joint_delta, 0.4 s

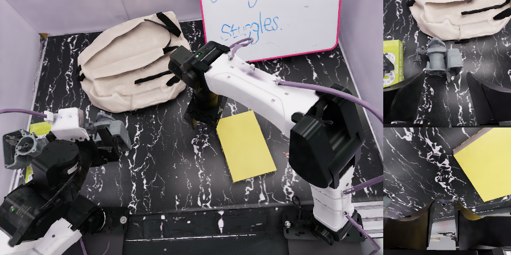R joints 46 121 103 -72 -1 66, 254 4 94, 0 0 -100, -33 -94 0, 37. L joints -29 24 26 -37 -29 -19, 197 275 148, 87 7 -48, 9 -100 2, 82. Camera 9 -19 717, 36 8 -93, 2 -100 -8

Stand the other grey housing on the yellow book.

R500495509482497502463 L496516492438480491499
